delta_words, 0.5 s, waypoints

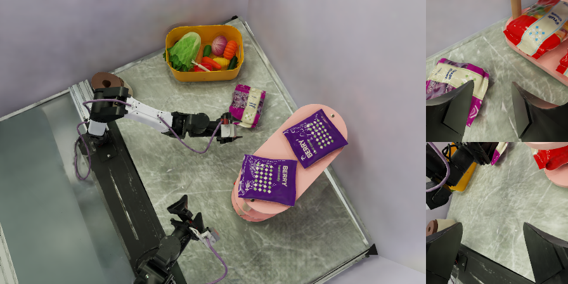R -63 1124 122, 52 30 80, 50 65 -57, 83. L 99 1226 421, 97 22 9, 4 25 -97, 52. Camera 1372, 0 96 29, 100 0 0

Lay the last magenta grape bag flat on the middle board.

R right 0 open 2 L left 20 down 23 near 5 tipnear 40 ccw 25 tipright 7 close 5
